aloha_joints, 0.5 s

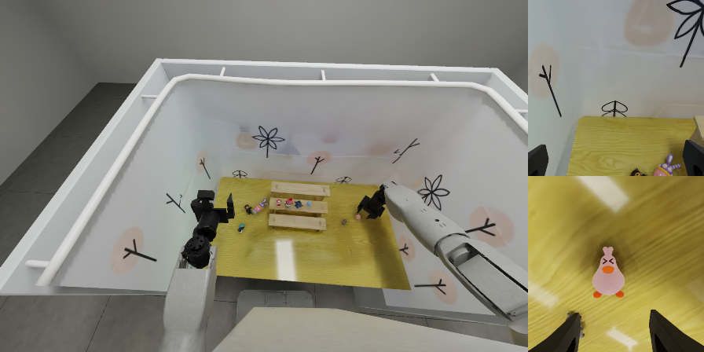R joints -27 -38 45 46 -124 -46 -52, 520 -440 64, -12 11 -99, -68 -73 0, 46. L joints -30 4 2 -126 4 25 1, 452 235 391, 94 -3 -33, -3 -100 1, 89. Torso joints -52. Base. Head 0 58. Camera 161 62 988, 54 1 -84, 2 -100 -1
[-0.528, 0.062, 0.035, -2.196, 0.076, 0.438, 0.021, 0.99, -0.465, -0.663, 0.785, 0.801, -2.173, -0.794, -0.902, 0.52, -0.052, 0.000, 0.000, 0.000, 0.000, 1.014]

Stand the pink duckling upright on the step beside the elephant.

[-0.528, 0.062, 0.035, -2.196, 0.076, 0.438, 0.021, 1.00, -0.489, -0.634, 0.801, 0.723, -2.133, -0.805, -0.848, 0.52, -0.052, 0.000, 0.000, 0.000, 0.000, 1.015]
